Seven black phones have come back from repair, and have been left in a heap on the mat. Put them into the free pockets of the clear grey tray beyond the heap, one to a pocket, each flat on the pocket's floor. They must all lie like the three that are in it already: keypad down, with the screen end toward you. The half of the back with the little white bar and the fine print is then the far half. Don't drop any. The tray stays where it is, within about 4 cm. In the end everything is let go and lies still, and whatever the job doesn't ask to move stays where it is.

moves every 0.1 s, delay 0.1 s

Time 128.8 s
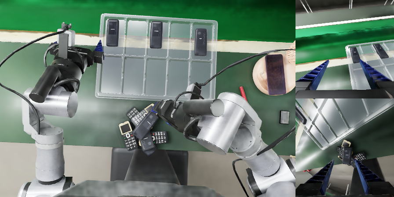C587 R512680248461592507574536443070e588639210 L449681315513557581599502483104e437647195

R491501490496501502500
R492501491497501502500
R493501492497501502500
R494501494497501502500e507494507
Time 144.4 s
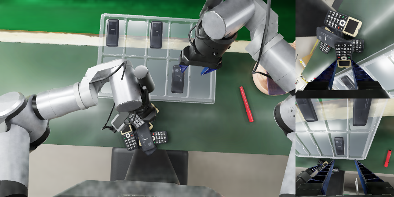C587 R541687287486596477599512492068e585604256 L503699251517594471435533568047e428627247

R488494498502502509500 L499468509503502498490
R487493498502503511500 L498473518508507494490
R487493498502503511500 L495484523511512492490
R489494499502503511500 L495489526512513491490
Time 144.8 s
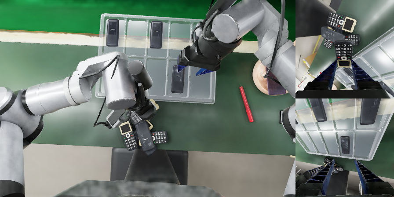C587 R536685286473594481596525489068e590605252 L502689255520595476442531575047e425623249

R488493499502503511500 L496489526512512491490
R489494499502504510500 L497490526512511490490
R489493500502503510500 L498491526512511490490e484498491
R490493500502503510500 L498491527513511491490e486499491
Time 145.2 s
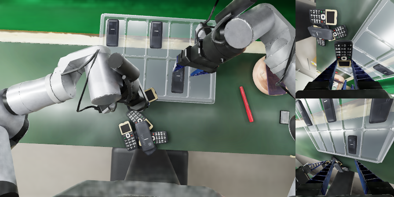C587 R531682286457589486590541486068e596608247 L501685267531594488464523590047e417620248

R490493500502503511500 L499491528513511490490
R491494500502503511500 L500492529512511490490
R492494500502504510500 L500493529512510491490
R492493501502504510500 L501493529513510491490
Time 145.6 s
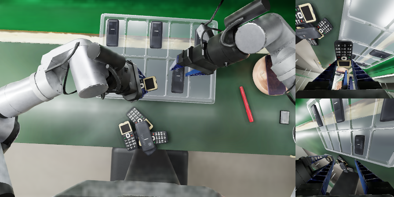C587 R527680286445583490583553484068e599610243 L501682276542591497481512597047e412619245

R492493501502503511500 L501494528513510490490
R493493501502503511500 L501495527513509490490
R494493501502504510500 L501495526513509491490
R495493501502504510500 L503494524513509491490
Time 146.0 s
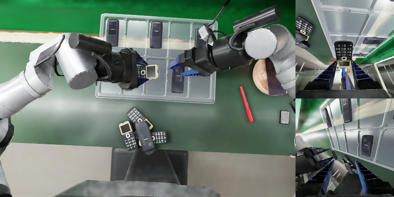C587 R524677286433574496573566482068e602613238 L503680286555583505497495600047e409619243

R496493501502503510500 L504494523514508491490
R497494501502503510500 L504494520514508491490e501510491
R497494502502504511500 L505494518514508491490
R498494502502504511500 L505494516514507491490
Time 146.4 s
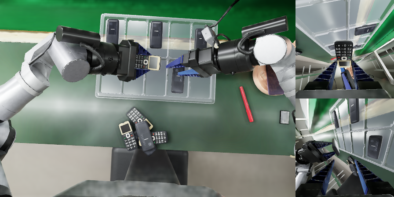C587 R522674287422563501562576482068e604616233 L505677294567573512510475596047e409621240

R499494502502504510500 L504494514514507491490
R499493502502504510500 L505493511515507491490
R499494502501504511500 L504493510515506491490
R501494502501504511500 L504494506515506491490
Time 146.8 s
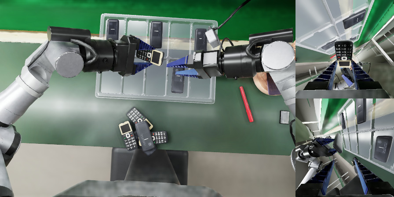C587 R521671287414550507549585482068e604620227 L508675298578560518516454587047e410625236

R503494501502504510500 L503494505516505491490
R503494501502504510500 L503493502516504491490
R503494501501503510500e492514488 L502492500515504491490
R505495501501503510500 L501492498515504491490
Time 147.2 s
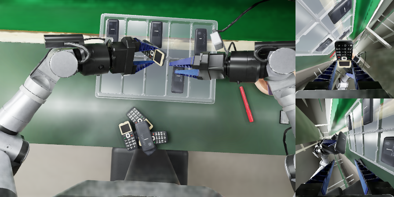C587 R522668288408537513534592482068e603624222 L510672298587544522516433572047e412631230

R506495502502504511500 L500493496516504492490
R507495502502504511500 L499493494516504492490
R507496501501504510500 L498492493516503492490
R507496501501504510500 L497493492516503492490
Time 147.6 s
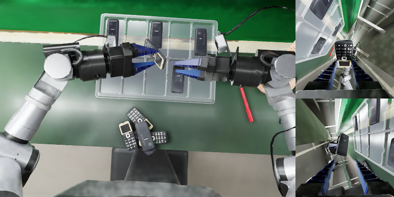C587 R524665288404522518519597485068e600629219 L510668296593527524511416553047e416636223

R507496501502504510500 L497493489516503492490
R497497501501503507500 L496493489516502493490
R488498500500501504500 L496493490514502494490
R487497500 L496495493510501496490
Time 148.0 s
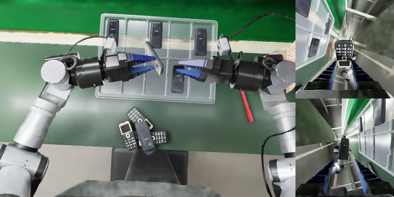C587 R523664288403510523507599486068e597632217 L509665290597509523502404529047e420641217

R489498500 L496497495507502497490
R490499500 L497498495506503498490
R490499499 L498497497505502498490
R492500499 L498496498504502498490
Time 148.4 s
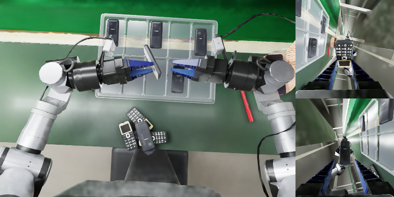C587 R519663289403509522506599486068e595633217 L508664287598504520499402520047e422642216

R492500499 L498497498504502498490
R492500499500500501500 L498497499505502499490
R492500499 L498496498504502499490
R495501499 L499497500503501499490
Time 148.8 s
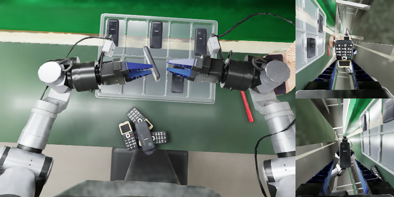C587 R517662289403509522505599486068e594633217 L507663285598501518498401516047e422642216

R498501499 L499499502
L500498502
L500498502
L500498502
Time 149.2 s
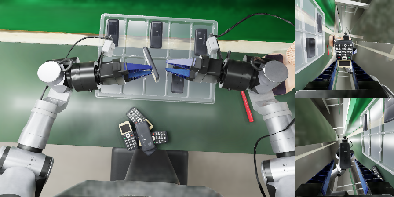C587 R516663289403508522505599486068e594634217 L507663285599500517497401514047e423642217

L500498502
L500499502
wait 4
R490500503
R483501504
R481499504501500501500
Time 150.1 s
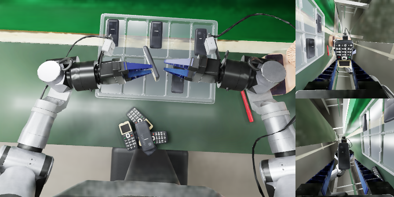C587 R513663289403509523505599486068e593634217 L507663286599500517497401514047e423642217

R490499503
R491500503
R491500503
R491500502
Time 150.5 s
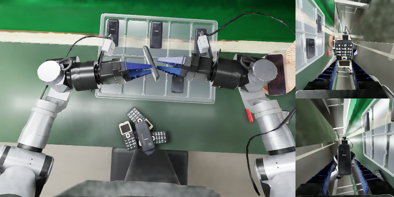C587 R509663290403508523505599486068e590635218 L507663286599500517497401514047e423642217

R493500502
R493500503
R493500503501500501500
R493500502
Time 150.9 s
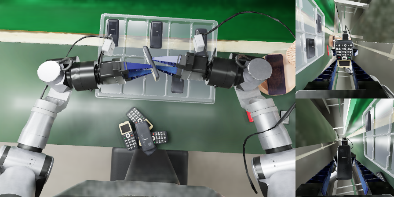C587 R505663291403507523504599487068e589636219 L507663286599500517497401514047e423642217

R495500502
R498500502500500500462
R499500501500500500462
R500500501500500500475
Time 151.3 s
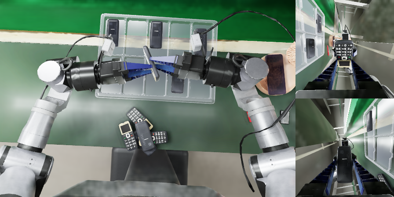C587 R504663291403507523504599487051e587636220 L507663286599500517497401514047e423642217

R500500501500500500484
R500499500500500500484
R500499500500500500484
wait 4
L500500499500500500524
L500500500500500500524
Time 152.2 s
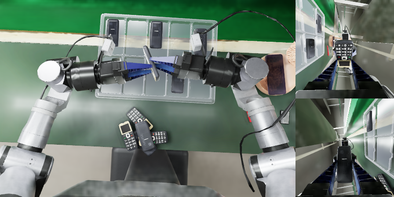C587 R504663292403507523504599487047e587636220 L507663286598500517497401514049e423642217

L500500500500500500518
hold
hold
hold
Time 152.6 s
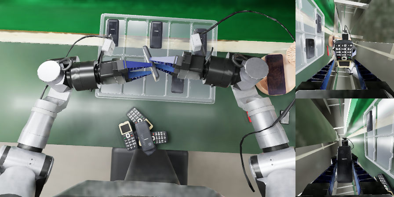C587 R504663291403507523504599487047e588636219 L507663286599500517497401514069e423642217

hold
R502501498503501492490
R504502496505502484490
R503504497508502482490 L497501499496502507500
R501508499509501483490 L494502499493504514500
R501514506508502482490 L493501496495504517500
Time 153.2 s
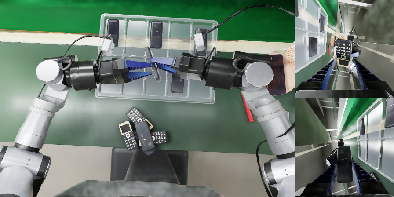C587 R506666291408528528527596494047e596632217 L505664286598511515508402520069e418639218

R502516511508502482490 L495502491495504518500
R503515514509501483490 L498505485495504518500
R505517515508502482490 L501506482495505517500
R507517516508503482490 L505509476494505517500
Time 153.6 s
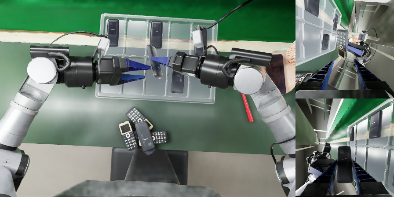C587 R508673296418546534549587501047e600628220 L503666282594534509531408526069e409633220

R508516516509502483490e499495511 L507511474494504517500
R511516517508502482490e496498510 L510512470494504516500
R512516518507503482490 L510513469493504516500
R512515519507503483490 L509512468493505517500
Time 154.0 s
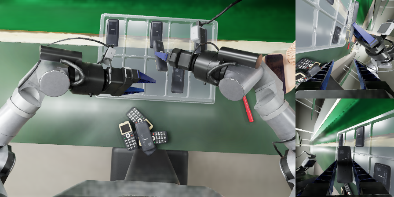C587 R513681303435562543571571506047e600625225 L505672272582557501553422533069e405628225

R513516518506503482490 L507512468493505517500
R515515519506503482490 L504512470493505516500e511500516
R516514520506503482490 L502512470492505516500e515503516
R518515520504505482490 L501510472491504516500
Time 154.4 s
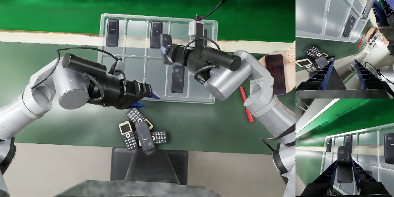C587 R520688311455573552587549506047e596626229 L507678259565575490572442537069e407626232

R517514520503505482490 L500509473491504516500
R517513521503504481490 L498509474492505516500
R518512521502505481490 L496509475492505516500
R517512520501505481490 L494509478491505516500
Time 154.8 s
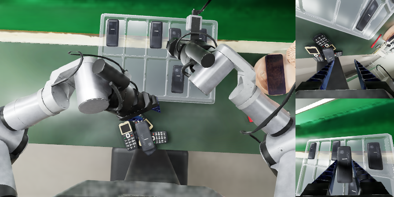C587 R530695319483580557598521500047e587627236 L505682247542587475587469538069e416627240

R516512519500505481490 L493508479490505516500
R511515514501503487490 L493507481491504515500
R507516509501501493490e483505502 L494505484493504513500
R507516505500501495490 L495504488494503510500
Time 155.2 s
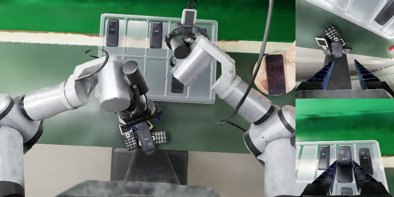C587 R534699325500582557600503496047e579627241 L503685240524590463593490536069e425626246

R503513503 L496504490495502508500
R501510503 L496505491497502507500e507489514
R500508502 L497504492498502506500e505487514
R500507501 L495504495498501505500
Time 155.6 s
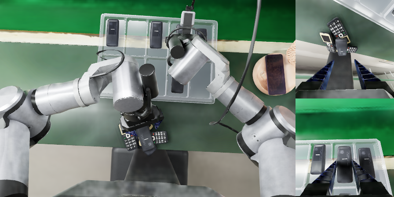C587 R535705325503582557600500495047e575629241 L501686236513590457594502533069e430625250

R500507501 L497503493498501504500
R500508500 L497503493498501505500
R501508501 L497503494498501505500e506491510
R500505500 L498502496498501503500e503489510
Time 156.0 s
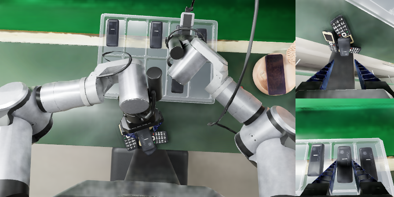C587 R535707326503582557600500495047e574629241 L500688233507589455594509531069e432623252

R500502500501500500514 L498501500
R500501501501500500509
R499500500500499500506
hold
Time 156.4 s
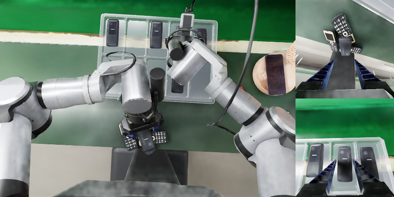C587 R535708326503582558600500495056e574630241 L500688232505589454595511531069e433621254

hold
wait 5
R501486500 L500510502506500502492
R502472500 L500519503511500504492
R505465502501500501512 L500520501512502503494
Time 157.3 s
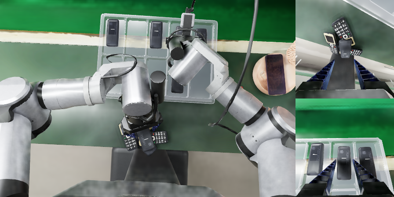C587 R536703325503582557600499495055e576628241 L500692234502592461594511532062e434621254

R507470502501500501512 L501517501510502502500
R509477501500500500508 L501513500507501502500
R508483500 L500511498503500501500
R509486501 L500510497
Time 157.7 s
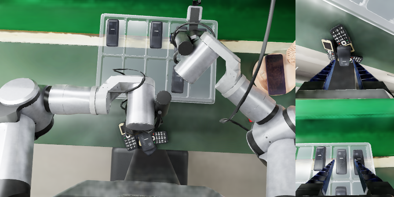C587 R539694325503582557600499496067e581626242 L500697235500596472594510532061e435623254

R508490500 L499510497e501500500
R506492500 L500509498e502500501
R505495499 L499507500
R505495499 L499506500
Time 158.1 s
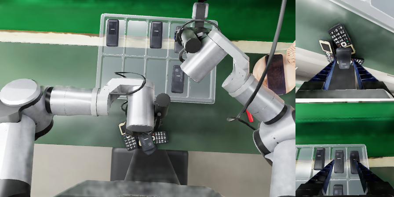C587 R542690326503582558600499496067e585624242 L500701234500596472594510532061e435623253

R505496499 L500505499
R505495499 L500506498
R505496499 L500506498
R502498499 L500503498500500501469
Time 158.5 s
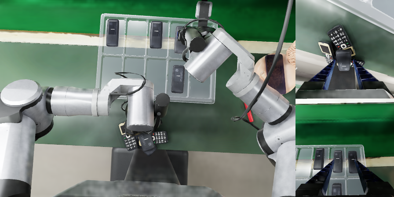C587 R544688326503582558600499496067e586623241 L499703234500596472594510532061e436623253

L500501499500500500469
L500501500500500500481
L499501500500500500484
L500501500500500500484
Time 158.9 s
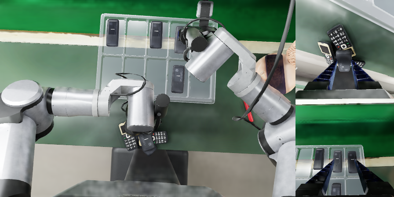C587 R545688326503582558600499496067e587623241 L499703234499596472594510532047e436624253

L500500500500500500484
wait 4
L502488499500496500490
L504476497501493500490
L507476498502488499490
L508483499502483498490
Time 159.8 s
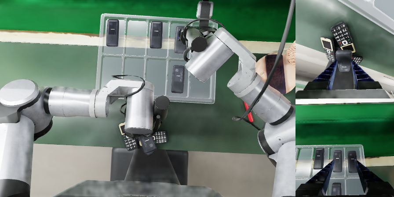C587 R545688325503582558600499495067e587623241 L500698233501596473591510540047e434623253

L506489501502481498490
L505491502502481498490
L504493505502481498490
L502495507501481498490
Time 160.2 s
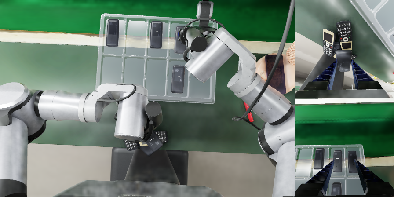C587 R545688325503582558600499495067e587623241 L503694234510597478577507564047e429624251

L500497510501481498490
L500498511501481499490
L500498511501481499490
L500498512501481498490e489508485
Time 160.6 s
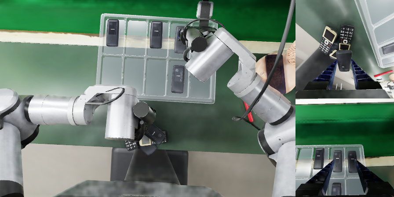C587 R545688325503582558600499495067e587623241 L503693238517597483556505583047e424625247

L498499513501481498490e489508484
L497499512500481499490
L497499513501481499490
L497499514501481499490
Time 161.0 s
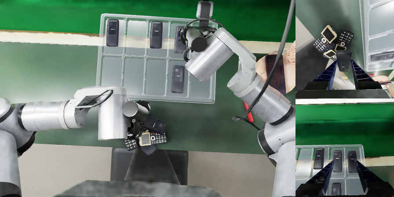C587 R545688325503582558600499495067e587623241 L502693244522597490531503595047e420627242

L496499513500481499490
L496499514501481499490
L496499515501481499490
L495499514500481499490e497509484
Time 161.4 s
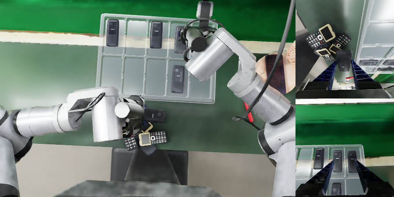C587 R545688325503582558600499495067e587623241 L500693250525597499500501600047e417629237

L493499515500480499490e498509484
L493499514500480499490
L492499515500481499490
L492499515500481499490
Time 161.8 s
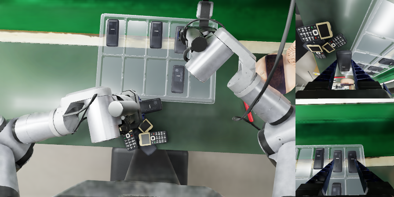C587 R545688325503582558600499495067e587623241 L497693257525597506471501596047e416632232

L491500516500481500490
L490500515500481500490
L488500516499481500490
L487501515499481500490
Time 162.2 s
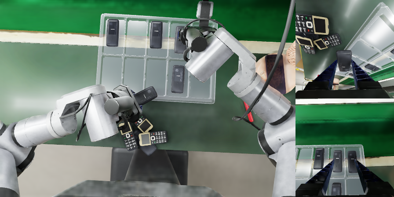C587 R545688325503582558600499495067e587623241 L493693263522597512449501586047e415633229

L486501517500480500490e503507489
L485502515499480500490e503507489
L484502515499481500490
L483502516499481500490
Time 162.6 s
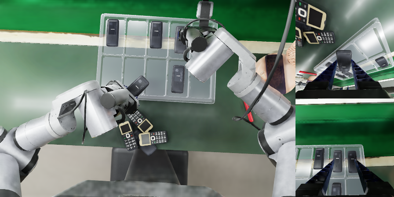C587 R545688325503582558600499495067e587623241 L488693270518597517427502568047e416636226

L482503515499480500490
L481503515499480500490
L479504513498481500490
L479504513498481501490
